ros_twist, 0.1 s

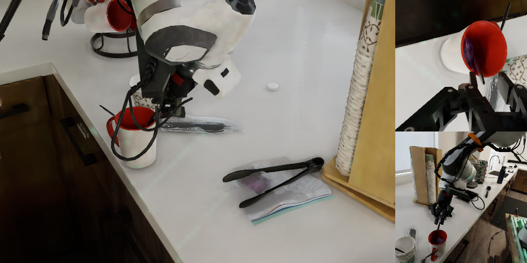R 531 217 149, -4 55 -83, 53 72 45, 32. Camera -66 -501 756, 57 58 -58, 71 -70 -1

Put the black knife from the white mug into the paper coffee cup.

twist: {linear: {x: -0.002, y: 0.010, z: -0.012}, angular: {x: 0.00, y: 0.00, z: 0.00}}
gripper: {position: 0.032}
